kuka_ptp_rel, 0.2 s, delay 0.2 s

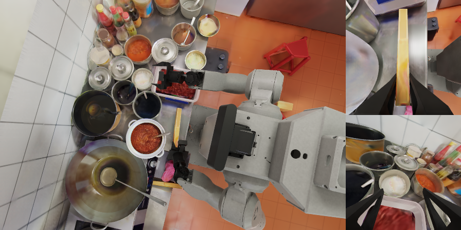R joints 26 -16 -1 140 3 -46 3, 446 -241 394, 93 3 -37, 14 -95 28, 89. L joints -35 20 -7 -142 -42 20 72, 256 82 283, 28 -61 -74, -96 -11 -26, 26. Camera 280 15 1422, 2 -7 -100, -97 -23 -1

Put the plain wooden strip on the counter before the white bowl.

L: PTP_REL {A1 0.40, A2 -0.17, A3 -0.69, A4 0.65, A5 -0.46, A6 -0.11, A7 -0.32}
L: GRIP(0.0)
